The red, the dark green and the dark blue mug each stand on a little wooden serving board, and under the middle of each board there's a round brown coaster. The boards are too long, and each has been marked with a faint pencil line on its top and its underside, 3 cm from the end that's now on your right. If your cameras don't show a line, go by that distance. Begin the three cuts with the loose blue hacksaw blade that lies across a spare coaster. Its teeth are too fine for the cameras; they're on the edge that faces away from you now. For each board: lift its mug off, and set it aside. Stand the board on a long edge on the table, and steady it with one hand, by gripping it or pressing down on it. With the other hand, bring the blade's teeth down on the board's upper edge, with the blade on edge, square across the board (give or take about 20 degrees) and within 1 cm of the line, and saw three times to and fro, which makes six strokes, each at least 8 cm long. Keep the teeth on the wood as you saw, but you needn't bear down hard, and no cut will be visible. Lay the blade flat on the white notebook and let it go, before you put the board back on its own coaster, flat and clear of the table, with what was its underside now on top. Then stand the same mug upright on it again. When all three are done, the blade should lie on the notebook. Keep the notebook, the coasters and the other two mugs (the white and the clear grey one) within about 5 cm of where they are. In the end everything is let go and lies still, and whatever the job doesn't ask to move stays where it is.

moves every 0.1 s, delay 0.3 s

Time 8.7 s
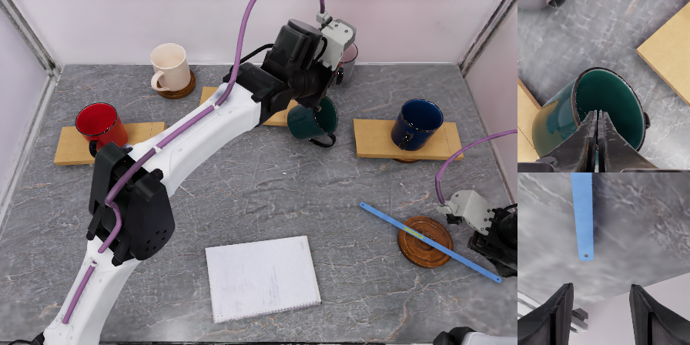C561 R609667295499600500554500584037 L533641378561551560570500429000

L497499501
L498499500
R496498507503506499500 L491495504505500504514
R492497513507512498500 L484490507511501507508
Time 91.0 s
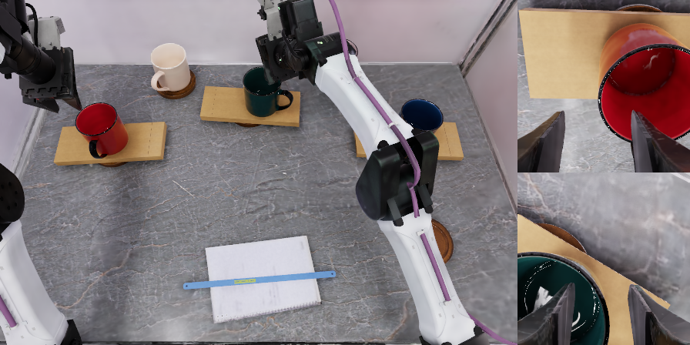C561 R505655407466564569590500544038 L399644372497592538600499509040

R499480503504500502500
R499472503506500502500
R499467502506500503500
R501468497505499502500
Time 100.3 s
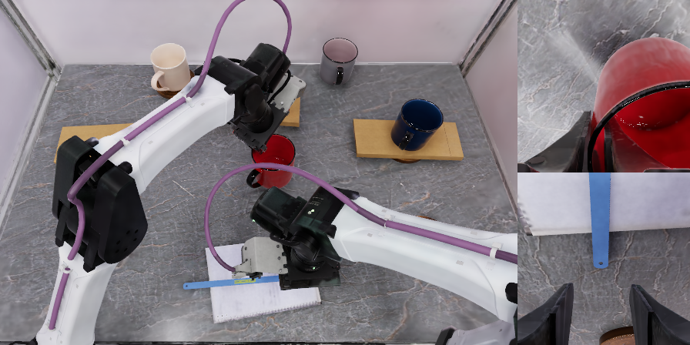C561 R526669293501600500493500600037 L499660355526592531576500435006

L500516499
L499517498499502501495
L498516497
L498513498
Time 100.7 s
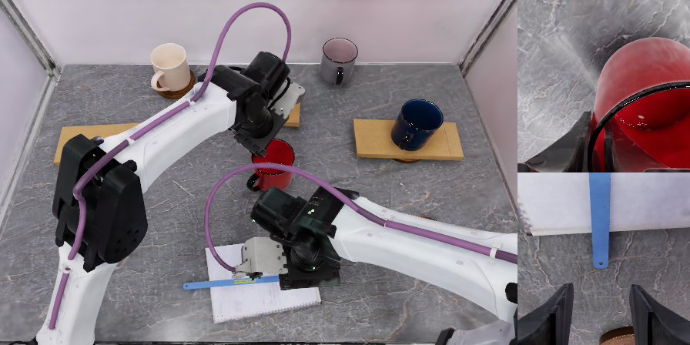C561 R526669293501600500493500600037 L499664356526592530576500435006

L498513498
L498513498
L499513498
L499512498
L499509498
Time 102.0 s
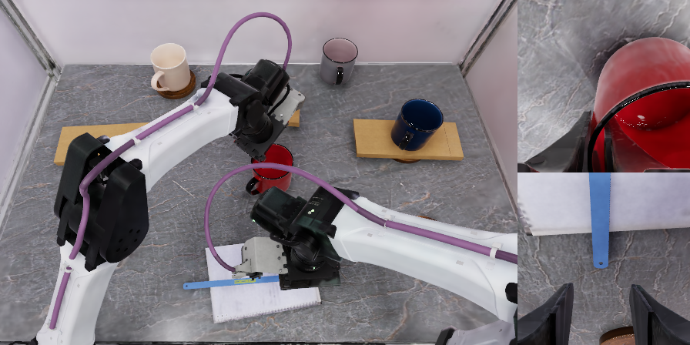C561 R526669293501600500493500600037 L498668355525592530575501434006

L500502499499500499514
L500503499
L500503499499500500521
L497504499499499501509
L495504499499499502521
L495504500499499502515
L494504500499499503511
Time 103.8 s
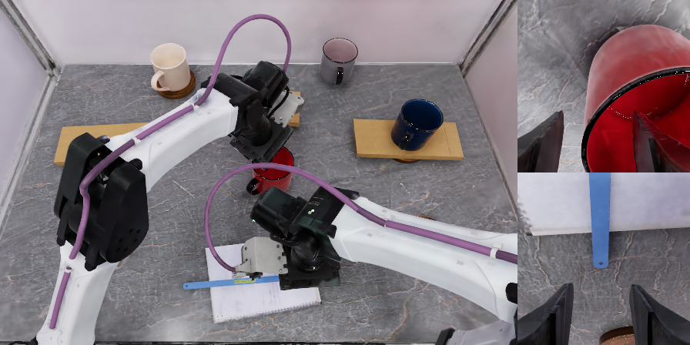C561 R526669293501600500493500600037 L498668353525593525574498433042

L452445520533514497500
L438454522539516499500
L425467523542517505500
L421472526544516509500
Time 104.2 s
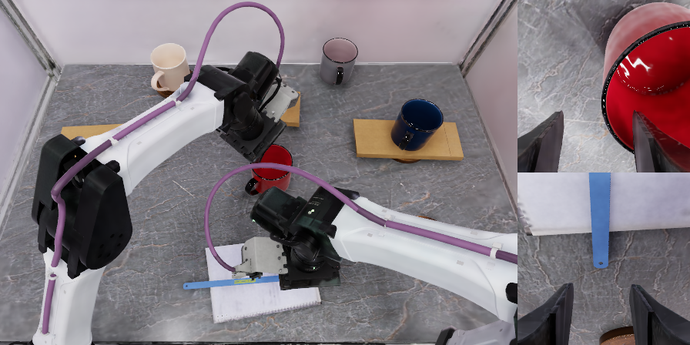C561 R526669293501600500493500600037 L492661353526591531571503429042

L421476527544515514500
L420480523544515518500
L422476523544514521495
L423470524546513524495
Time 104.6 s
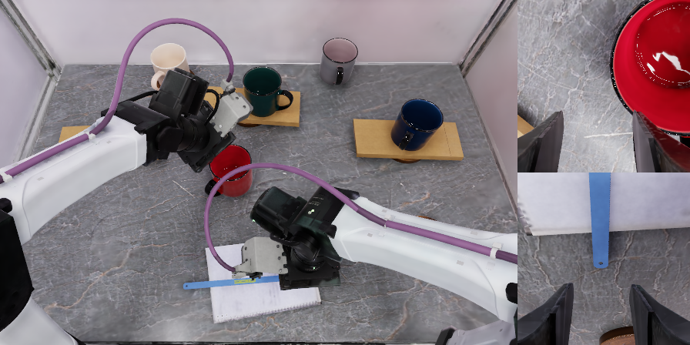C561 R526669293501600500493500600037 L466657352527581552560528425042

L424463525546511527495
L424462524546510531500
L424465520542508532500
L425469516539507533500
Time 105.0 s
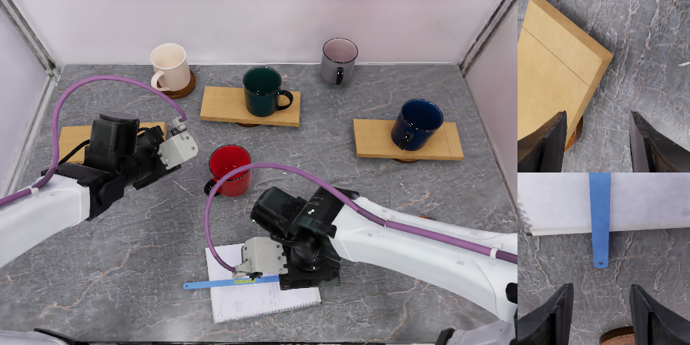C561 R526669293501600500493500600037 L438661351518568571543560433038

L435475513531506528500
L445483511524505524500
L463489509516504516500
L476492506511503510500
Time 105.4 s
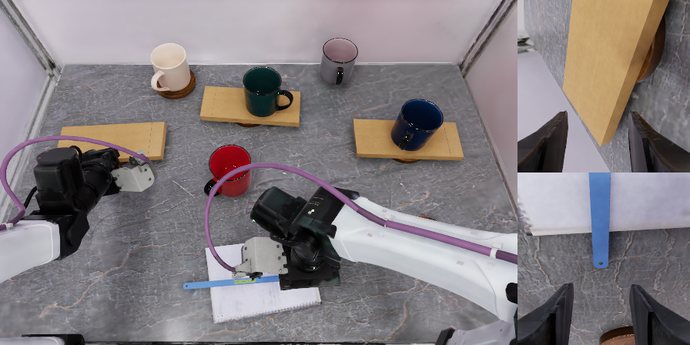C561 R526669293501600500493500600037 L410662350501549587519585451037

L491489507509504506500
L500487507507504503500
L504487506506504502500
L504488505505503501500
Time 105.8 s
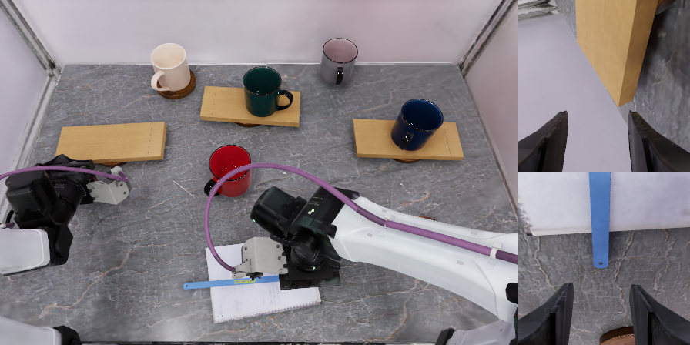C561 R526669293501600500493500600037 L395665350493542590506591458037

L504489505505503501500
L504489505505503501500
L503490504505502501500
L502493503503502500500
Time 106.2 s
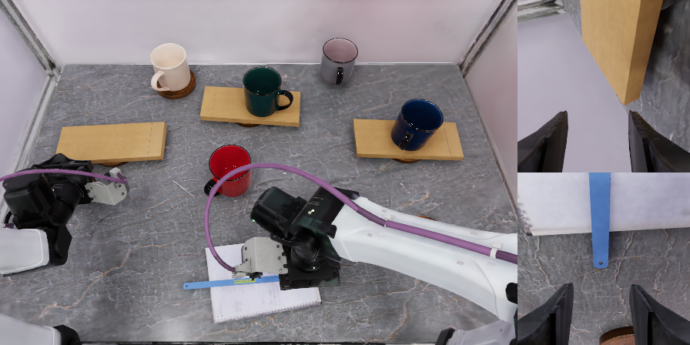C561 R526669293501600500493500600037 L394664350493541591504591460037

L501496501
hold
hold
hold
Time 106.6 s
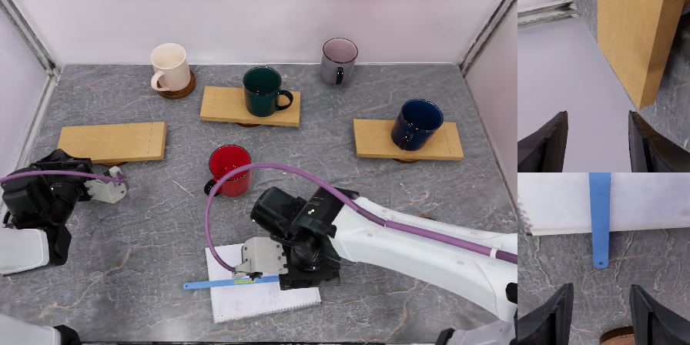C561 R526669293501600500493500600037 L395662351495537593503593463037

hold
L498499502503499501500
L498498505506499502500
L498509506506498502500
L498523506504498501500
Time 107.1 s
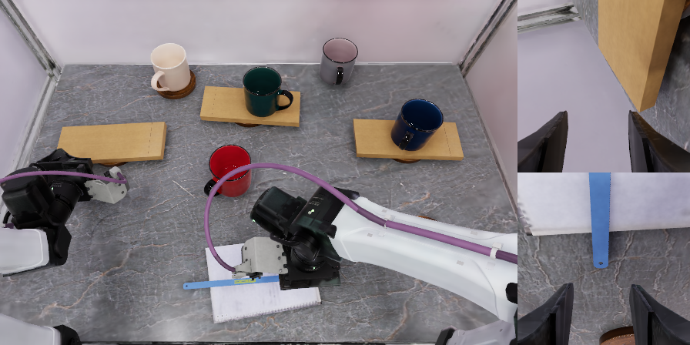C561 R526669293501600500493500600037 L395662351496537593503593463037

L499531504501498501500
L499529503
L499520503502498501500
L498515502503498501500
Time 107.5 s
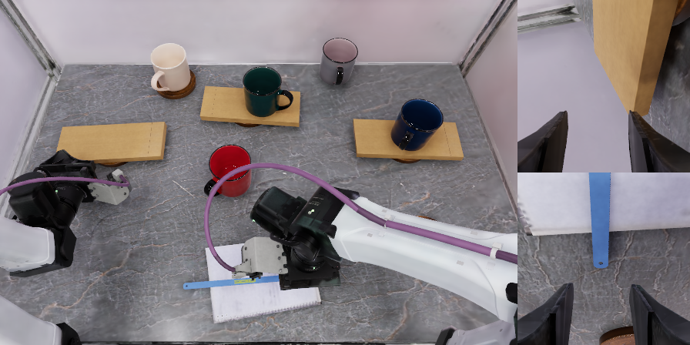C561 R526669293501600500493500600037 L395667353496535594502594466037

L498514504502498501500
L498516505
L498518509499498501500
L498523513496497500500
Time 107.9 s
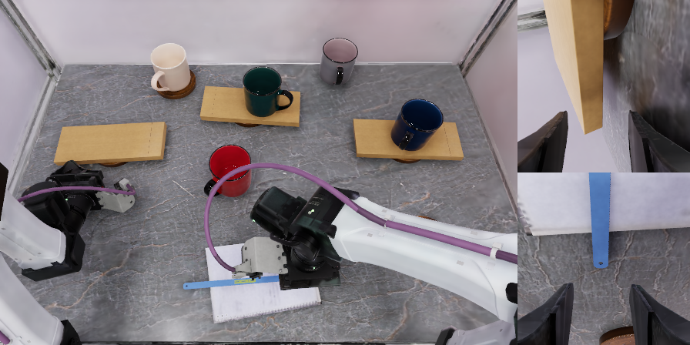C561 R526669293501600500493500600037 L395676352495536593503593464037

L498525517493497499500
L499527519492498498500
L500527517490498498500
L500527516489498498500
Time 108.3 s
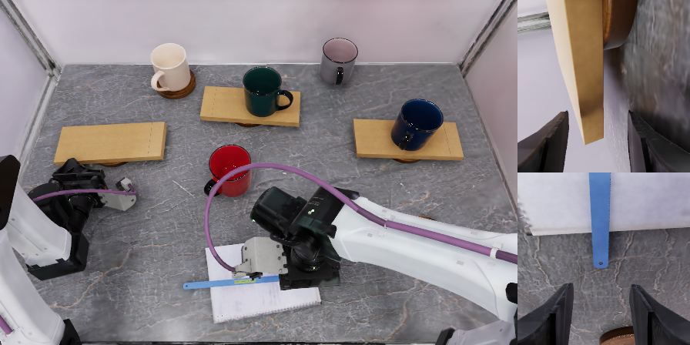C561 R526669293501600500493500600037 L394676356495530595501595470035

L501521510489498499500
L501514507490498499500
L500508503491498499500
L500502502493498500500
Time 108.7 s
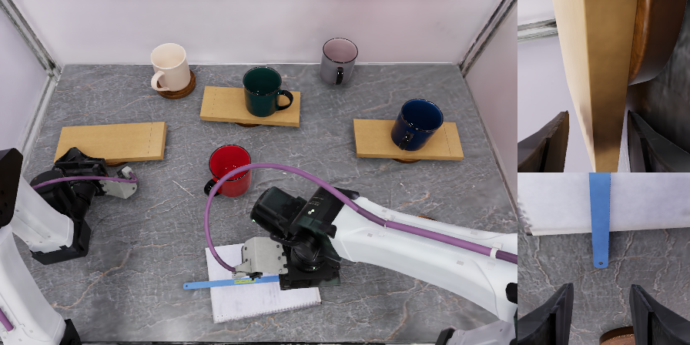C561 R526669293501600500493500600037 L394676363495530595501595470035

L500502502495498500500
L500502502496498500500
L500501502497498500500
L500501503497498500500
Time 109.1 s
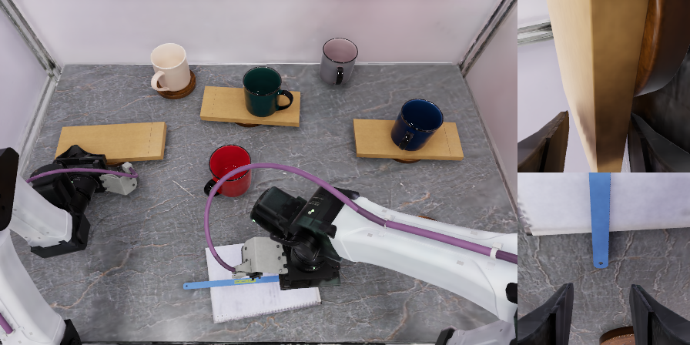C561 R526669293501600500493500600037 L394677364496534594502594466035

L500502503497498500500
L500502503498498500500
L500501502
hold
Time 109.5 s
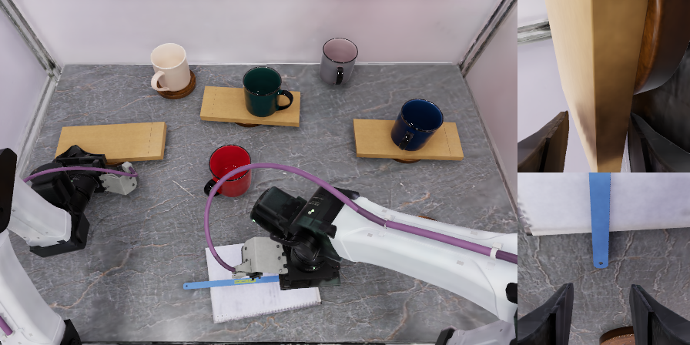C561 R526669293501600500493500600037 L394677363495535594502594465035

hold
hold
hold
hold
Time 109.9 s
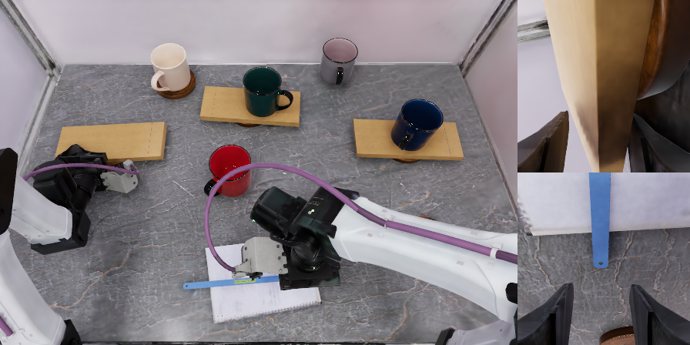C561 R526669293501600500493500600037 L394677364494536593502593464035

R502503502 L500497501501500500500
R503506504501499501500 L500493503502500500500
R506513504 L499490504503500500491
R508519506502499502500 L499487504504500501491
R505521507502500503500 L499482505504500501485
R502522508502500503500 L499475507505500501491
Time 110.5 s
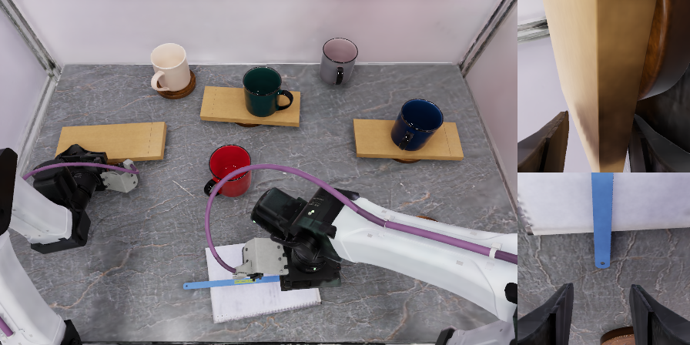C561 R526670293501600499493501600037 L394677364494536593502593464035

R498518508502500503500 L499469509506500501484
R497517507 L500470509505500501488
R499514506 L500467509505501501488
R501513504500500499500 L500465507504501501491
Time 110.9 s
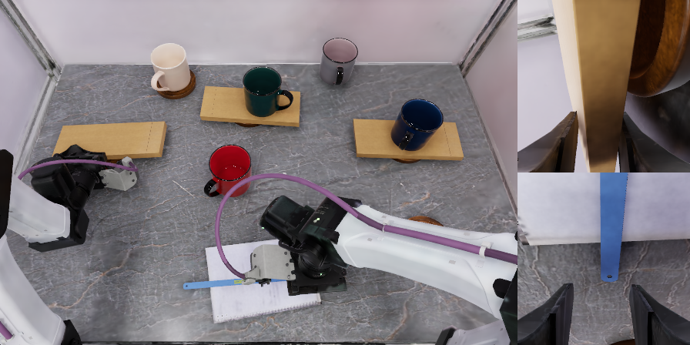C561 R529676292502600499493501600037 L393674365493536593503593464022

R501511504 L500457504502500501485
R501509504 L500448503502500501485
R501508503 L502446495497500501485
R501507503 L505451487491501502490
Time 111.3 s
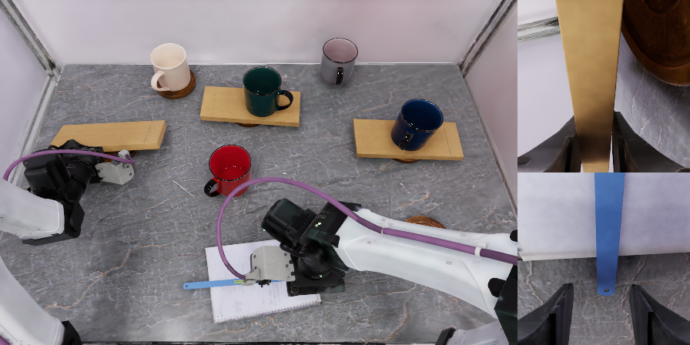C561 R529678292500600500492500600037 L394669365493538592503592462016

R500507503 L509464474481501503490
R501506503 L512476464473502504490
R501504502 L513484457467504505490
R501501502 L512489453464505506490
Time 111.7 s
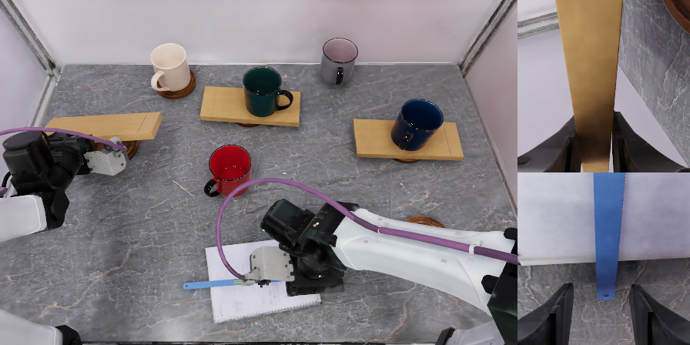C561 R529679293500600500492500600037 L394656362493545589504589455016

L504495446460508507490
L497498440456511507490
L484502438454512504490
L474504438453512501490
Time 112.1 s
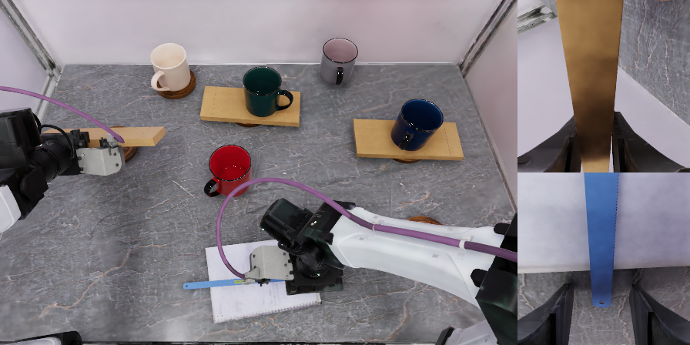C561 R529680293501600500493500600037 L399648351494568573500573432016

L470515453457508499490
L476527467460506496490
L491536482466505496490
L497537494472503498490
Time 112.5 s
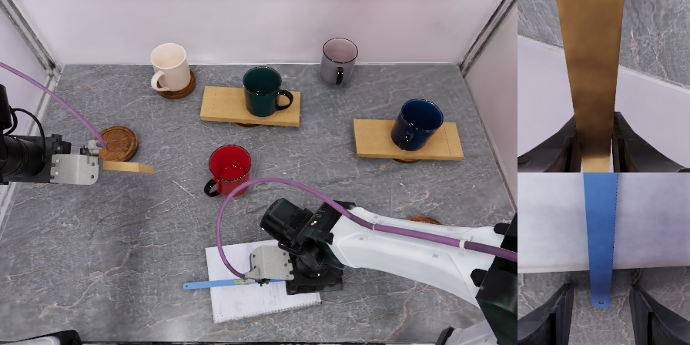C561 R529680293501600500492500600037 L393643336494591541494540409016

L501530498480503499490
L503523499485503499490
L504513498491502499490
L503506498495502499490
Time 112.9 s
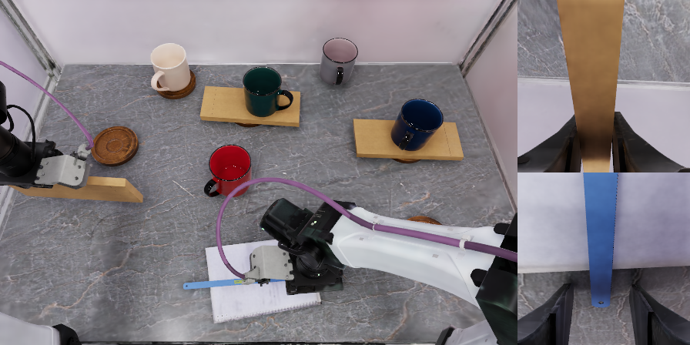C561 R529680293501600500492500600037 L388653331498600509493509401016

L501504498497501499490
L501504498497501498490
L501504498497501498490
L501504498497501498490
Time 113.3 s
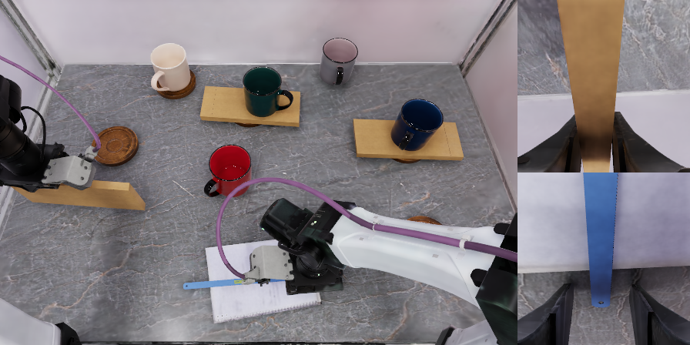C561 R529680293501600500492500600037 L389656331498600502492502400016

L502504499497501498490
L502503499
L502502500
hold
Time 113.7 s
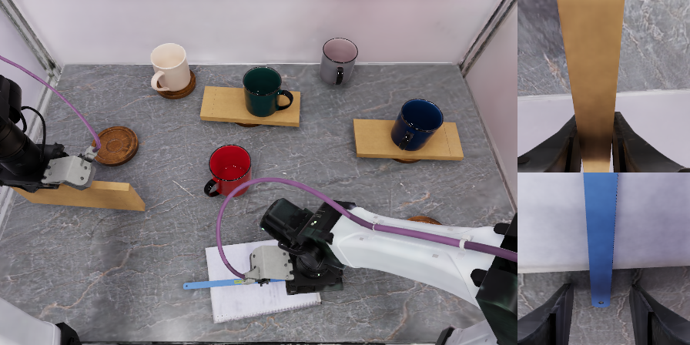C561 R529680293501600500492500600037 L389656331498600500492500400016

hold
hold
hold
hold
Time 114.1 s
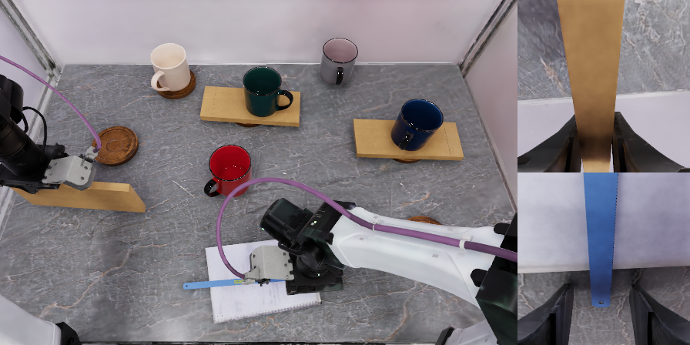C561 R529680293501600500492500600037 L389657331499600499492498400016

hold
hold
hold
hold
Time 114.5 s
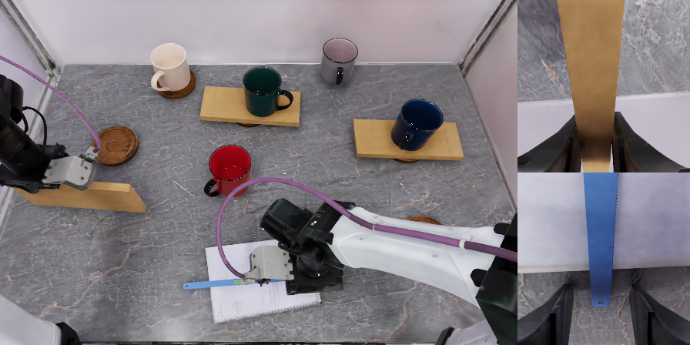C561 R529680293501600500492500600037 L389657331500600499491499400016

R500500500500500500464 L500501500
R500500500500500500464 L499501501501500501490
R502495498499500499477 L499503501
R504491496498500498490 L499505501
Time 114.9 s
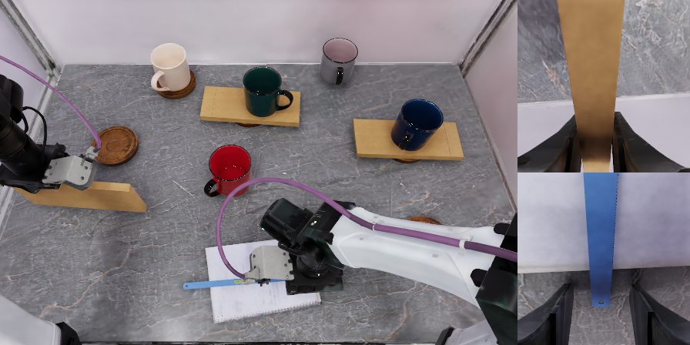C561 R529680293501600500492500600030 L390657331500600499491499400016

R502480496498503500490 L499507502
R499470496499505501490 L499510501501500502490
R483460501502514509490 L499513500
R465454507506522517490 L499515498
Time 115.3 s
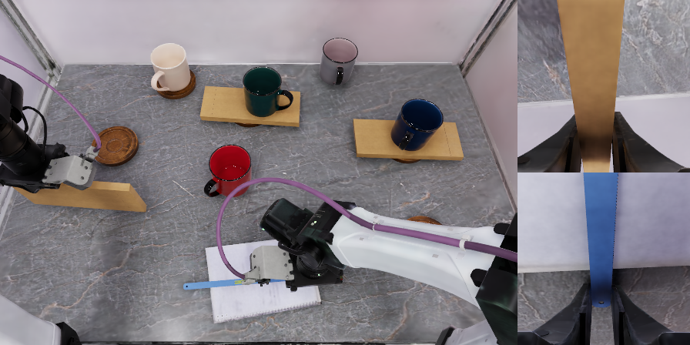C561 R529680293501600499492501600012 L389657331500600499491499400016

R443456511507533527490 L499515497500499503490
R429460511506540535490 L499515498
R419463510502544541490 L499516497500499503490
R409462512501545547490 L498514498500499503490
